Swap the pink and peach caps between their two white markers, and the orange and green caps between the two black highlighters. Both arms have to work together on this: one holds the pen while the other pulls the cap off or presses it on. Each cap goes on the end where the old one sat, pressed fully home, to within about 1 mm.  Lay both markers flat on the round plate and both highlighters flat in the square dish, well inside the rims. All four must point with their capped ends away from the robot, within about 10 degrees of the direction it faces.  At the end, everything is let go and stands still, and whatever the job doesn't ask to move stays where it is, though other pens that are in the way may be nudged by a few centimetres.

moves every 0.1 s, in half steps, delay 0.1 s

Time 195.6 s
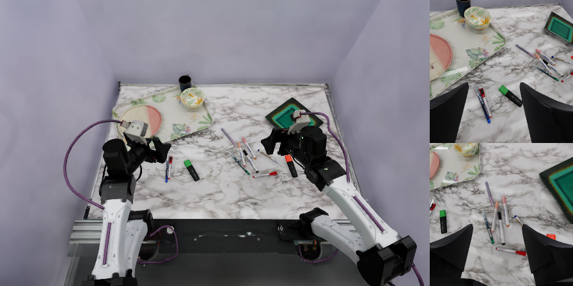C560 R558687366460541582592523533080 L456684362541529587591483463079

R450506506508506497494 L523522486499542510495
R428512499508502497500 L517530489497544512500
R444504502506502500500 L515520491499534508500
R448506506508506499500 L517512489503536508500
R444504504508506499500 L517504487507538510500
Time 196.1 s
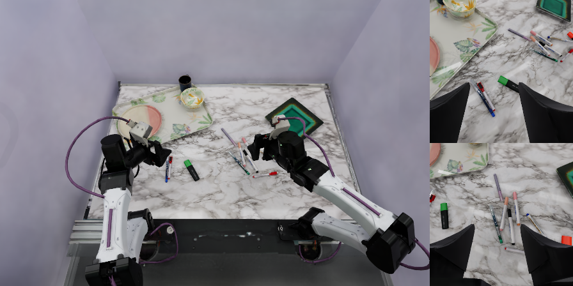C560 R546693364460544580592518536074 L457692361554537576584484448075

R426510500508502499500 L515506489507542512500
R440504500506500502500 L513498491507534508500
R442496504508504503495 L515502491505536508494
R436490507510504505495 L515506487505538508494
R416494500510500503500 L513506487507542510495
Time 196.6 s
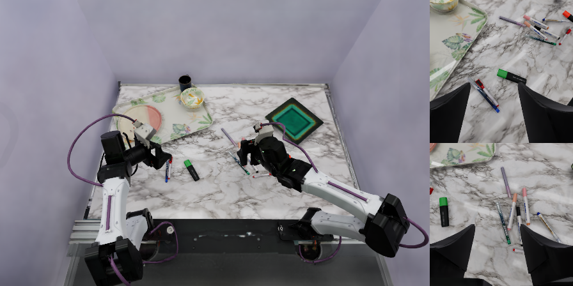C560 R535700361461548579592511539070 L458698360564542564574488434070

R430484503508500505500 L513498489507534508500
R430472509511504509500 L515504487506534506500
R423466512513504511500 L515504485506536506500
R404476505513500509500 L515508487507542508500
R424478506511500507500 L513504487504534504500
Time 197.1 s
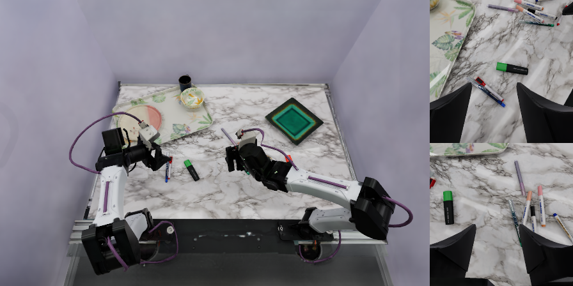C560 R523706359460551576590507543070 L459702360570547553563493423069

R426478505509502507494 L513504485506534504495
R422476506509502509494 L515502483508534501495
R402480501509500507500 L513504487506536504500
R422482500509500509500 L513500487506528500500
R426486500509502507500 L515496487506526498500
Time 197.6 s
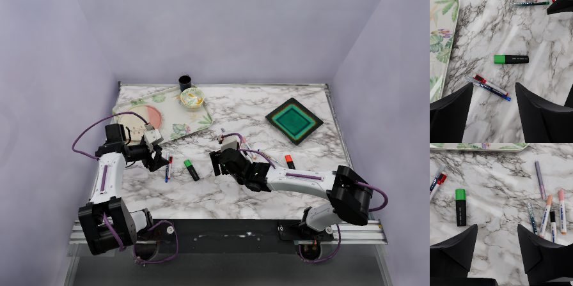C560 R510711356459553574588502547065 L459707359575552540549497413065

R422484502509502507500 L515494487506524498500
R402486499509500507500 L515496489504526498500
R420484500507500508500 L513492491504520496500
R426492498507502508495 L513490491504516494500
R430494499507502508495 L513486491504514494500
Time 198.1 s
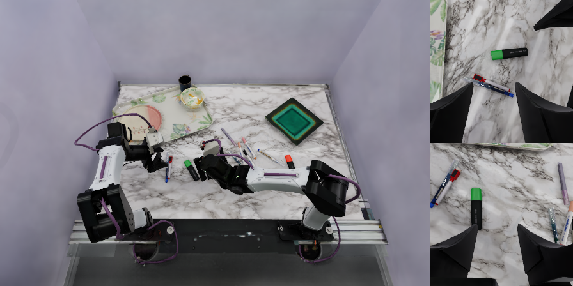C560 R497715354458554573586498551064 L459710358577555532539500408065

R424496500506502506500 L514486493502512494500
R430504497506500506500 L514486493499510492500
R442502500507502508500 L514484493499506492500
R454500503507504508500 L514482493499506492500
R456492505507504510500 L514482495499504492500
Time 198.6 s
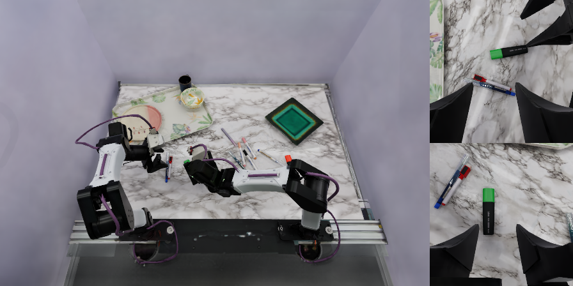C560 R488722352459556572585495553060 L459711358578555530535502406065

R460488505507504512500 L514482495499504492500
R464484507507504514500 L514484495499504492500
R468484506507504514500 L512486495499504492500
R471486508507504514500 L512490497499502492500
R474486506505504514500 L508494497
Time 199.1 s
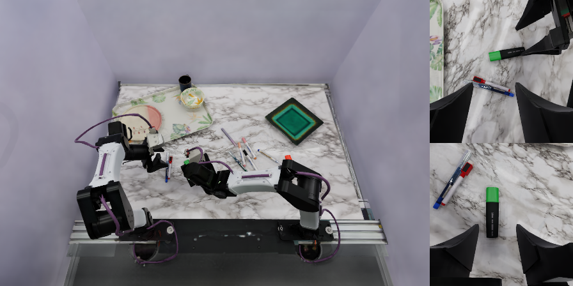C560 R486725352458556572584494553060 L460709357579554529534501406065

R476488506505504512500 L504498500
R478490506505504510500
R480492503505504510500
R482490503505504510500
R482484503505504510500
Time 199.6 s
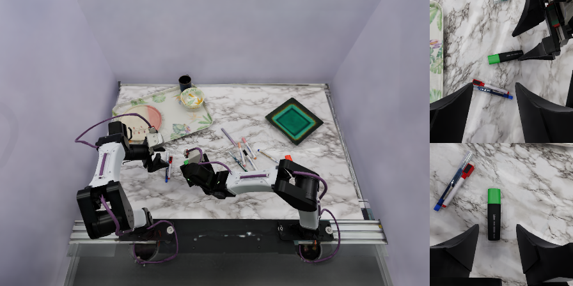C560 R485726352458555572584495553060 L460708357581552529533501406065

R484484503505504510500
R486486503505504508500
R486486503505504508500
R488488503505504508500
R490490503502504506500
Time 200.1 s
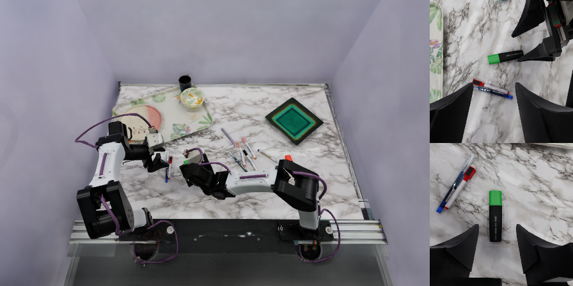C560 R484726352457553573585496553060 L460708357581552529533501406065

R492490503
R494492502
R494492502
R496494500
hold
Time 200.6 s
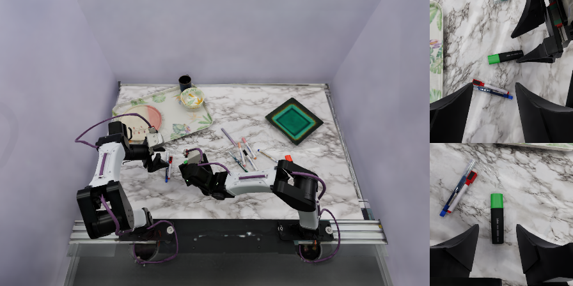C560 R483725353457552574586498551060 L460708357581552529533501406065

hold
hold
R500508500500498498493
R500516500500498498493
R498536502500496498486
R498548502500496500490
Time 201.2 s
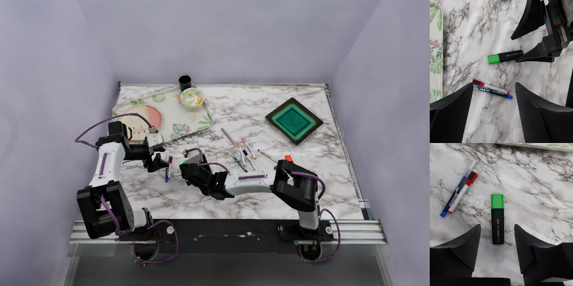C560 R483725353457552574586498551053 L460708357581552529533500406065

R500552502500496500493
R504550500
R510548497
R512546497498496496500
R514544497498496494500
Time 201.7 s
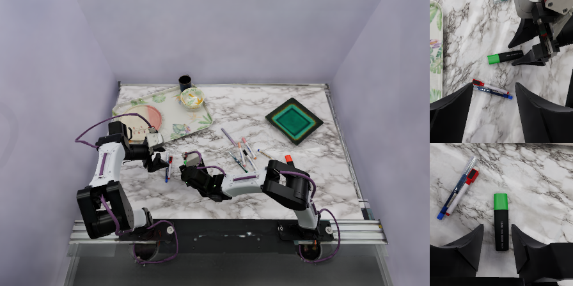C560 R480731353456550575586499551045 L460708357581552529533500406065

R516542497498494494500
R518538497498494494500
R518540497498494494500
R518542497497496492500
R518538497497496492500
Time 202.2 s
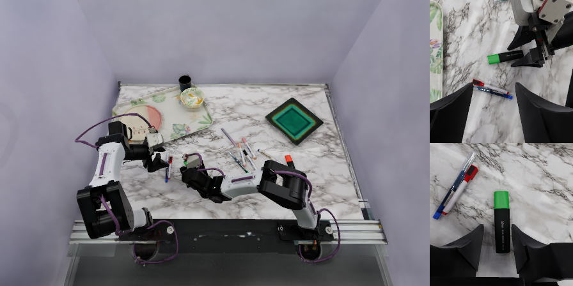C560 R480734353456550575586500551045 L460708357581552529533500406065

R520534497497496492500
R518526497497496492500
R518524497498496494500
R520524497497496492500
R520524497497496492500
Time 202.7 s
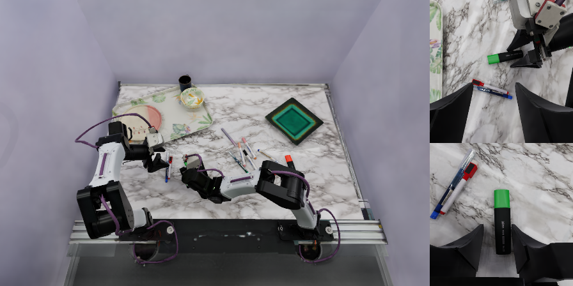C560 R480736353456550575586500551045 L461708357581552529533500406065

R518522497497496492500
R510514497500496496500
R506510498
R506510496
R506508496498498494500
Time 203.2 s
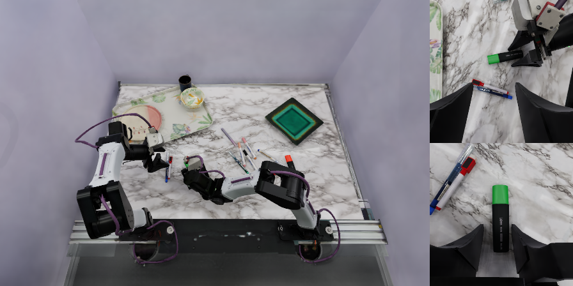C560 R481737353455550574585499552044 L461708357581552529533500406065

R506508496498498494500
R506508498
R506508498
R506508498
R508508497
R508508497
R508508497
R506506498
R506504498
R506504498
R506504498
R506502500498500496460
R506502500500500496460
R504504500500500498470
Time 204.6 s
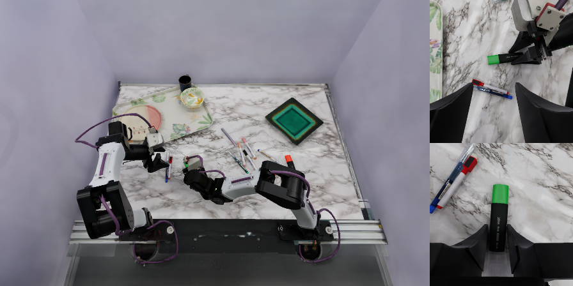C560 R481737352454550573584499554029 L461708357581552529533500406065

R504504500500502498474
R504502500500502498474
R504502500500502498474
R504498500
R504494500
R504480500
R502468502
R500444502
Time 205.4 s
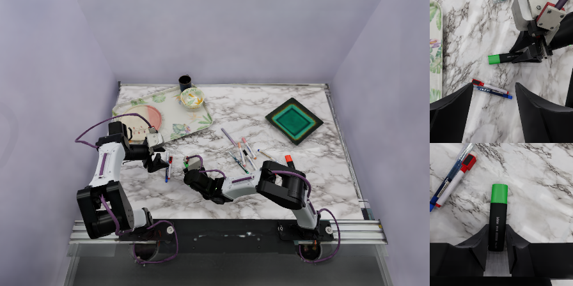C560 R483737352456553572584497554026 L460708357581552529533500406065

R494420502
R488394507503500508490
R481370509505498516490
R477356516508490525490
R478350522511484533490
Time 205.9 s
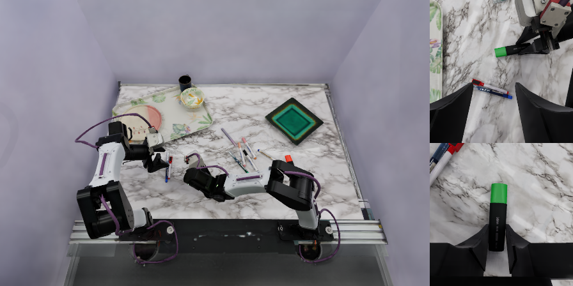C560 R488734349462562569582488556026 L460708357581552529533500406065

R492368525511474535490
R510396521508464531490
R525426516508454527490
R519432517508446531490
R511426515511440537490
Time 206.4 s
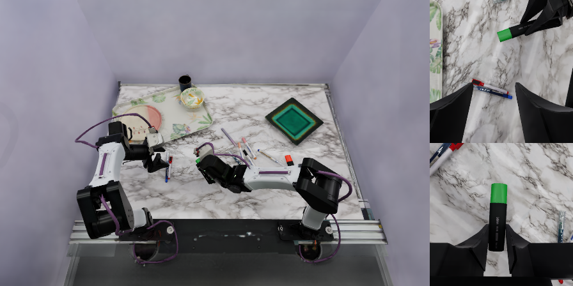C560 R499726351451565558572492569026 L460708357581552529533500406065

R503416516513438541490
R501412516517434543490 L512502499500502500500
R501412516519432541490 L524504498500506500500
R505416514519432539490 L552510498500512502500
R509420513519432537490 L574510500504516502500
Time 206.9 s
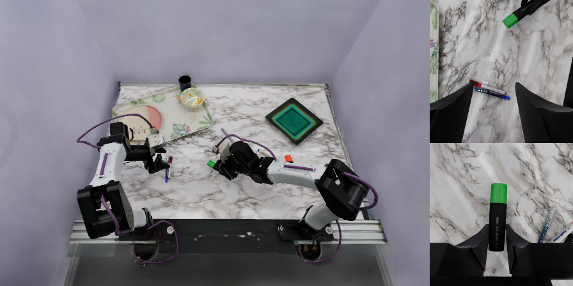C560 R513726353434566535548502588026 L462709356581552526532498405065

R494428506520446533490 L561504506506512502500
R494438500518450529490 L563498513510510501500
R496444500520454527490 L566496519512510501500
R502444504518454525490 L585502516512516501500
R499442514520466525490 L571498515512512499500
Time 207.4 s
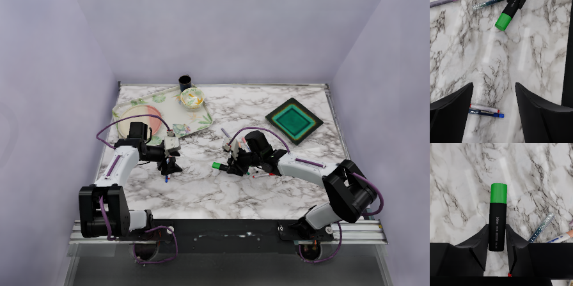C560 R519724352422562513523508597026 L476713353583553515521495402065

R493440517522468524490 L568498521512510499500
R485436519524470524490 L572500523510510499500
R486434525524470524490 L584504518510514499500
R484434533524476524490 L573506517508510497500
R479436536524480524490 L562500521510506497500
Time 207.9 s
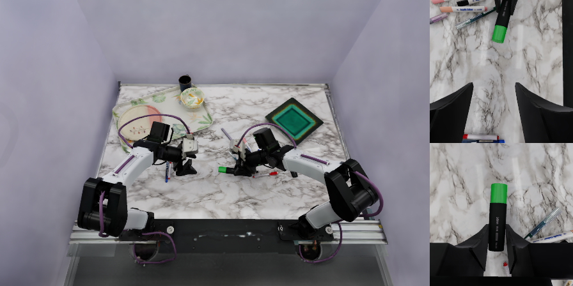C560 R525724350420560500508511599026 L491716352584554505509496400065

R474444532522484522490 L552498522510504497500
R472448530522486520490 L550496520510506497500
R472448534522488520490 L544494521510506497500
R471448536522490520490 L538490521512504497500
R471448538522492520490 L534484524514504495500
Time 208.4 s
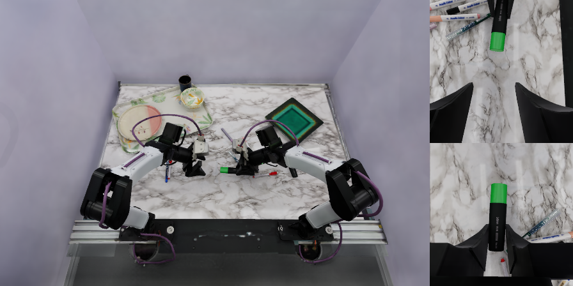C560 R527722349419559495501511599026 L499719351584555500504494400065

R469450538522494520490 L534480526516504495500
R469450540522494520490 L534480526514504495500
R467450541522496520490 L534480524514504495500
R467450541522496520490 L534476526514504495500
R469454538519498519490 L528474526516504493500
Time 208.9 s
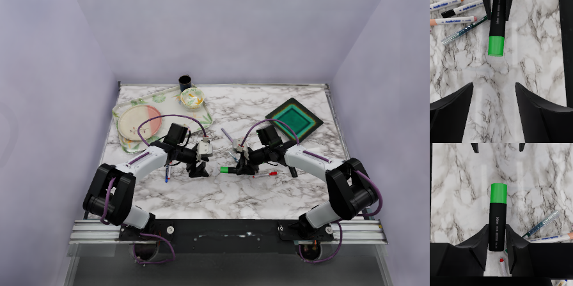C560 R526721350419558493499510600026 L502721351583555498502494400065

R474464532519498517490 L524472526516502493500
R482474525515500513490 L520472527516502493500
R487484519511500509490 L518474525514502495500
R493490515508502505490 L518474523514502495500
R497494510 L518474523514502495500
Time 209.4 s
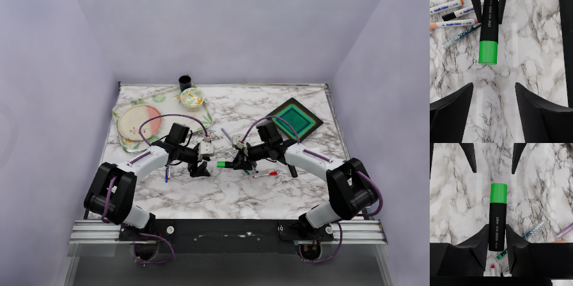C560 R523717353415552496497503600026 L503720352584555498502495400065

R500498504 L515478519512502495500
L509486513508500497500
R504504498 L505492508
R504504498
R504504498
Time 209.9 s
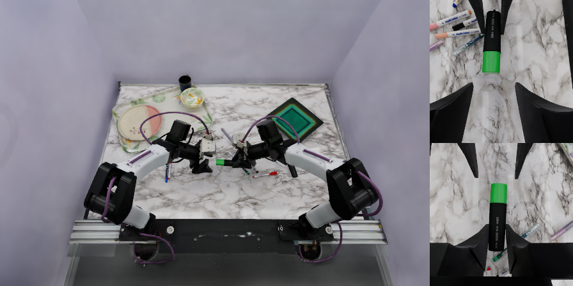C560 R522716354414551497497500600026 L505717354585553501501500400065

R504504498
R504504498
R504504498
R504504498
R504504498
R504504498 L504500500
R504504498 L510498499500502500500
R504504498 L524498502500504500500
R502504496 L532498504
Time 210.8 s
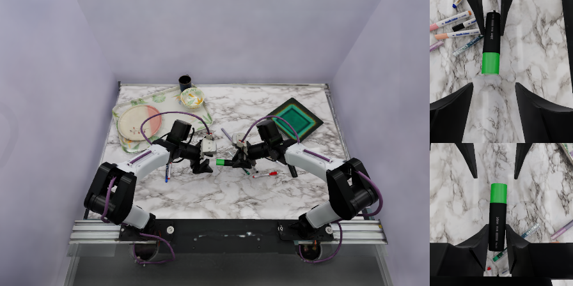C560 R523716355414551498498500600026 L507717354585553500500500400065

R502504496 L528502504500504500500
R502504496 L524504504
R502502496 L519502507
L519502507500500500500
L519502507
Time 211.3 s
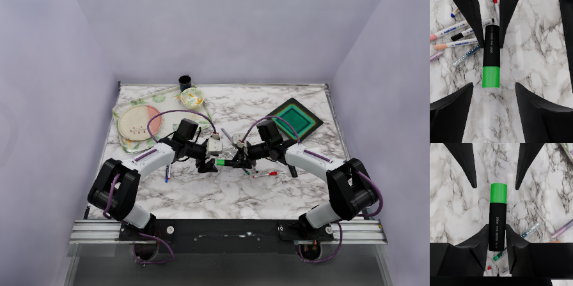C560 R523716354414551498498500600026 L512716354585553498498500400065

L516502505500502500500
L516502505
L514502505
L510504503
L506504504
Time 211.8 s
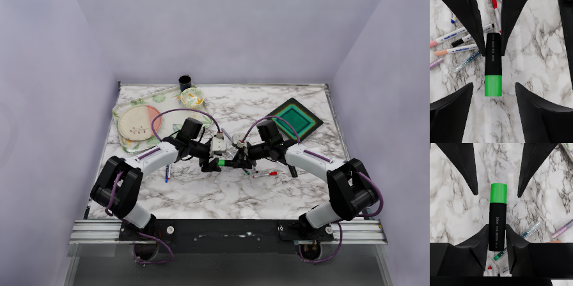C560 R523716354414551498498501600026 L515716355585553497496500400065

L502504504
L500504504
L500506504
L500506504
L500504502
hold
